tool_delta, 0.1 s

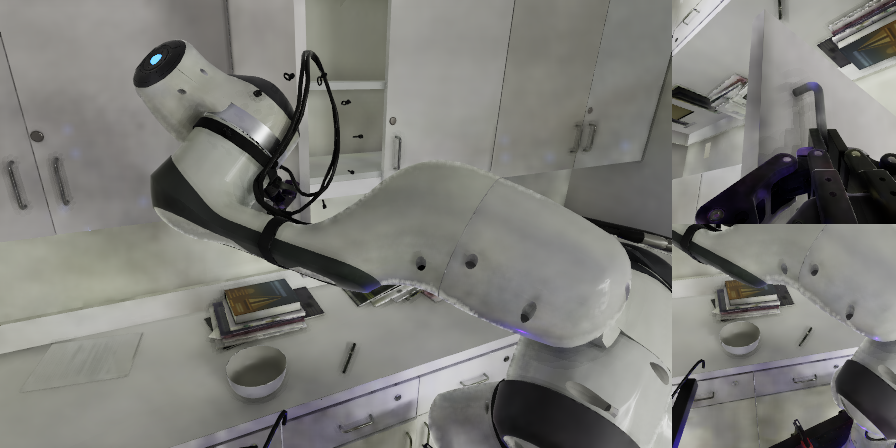R -104 225 671, 24 69 68, -95 1 32, 9. Camera 837, 0 36 93, 100 0 0

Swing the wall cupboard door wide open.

R501502504503500503491
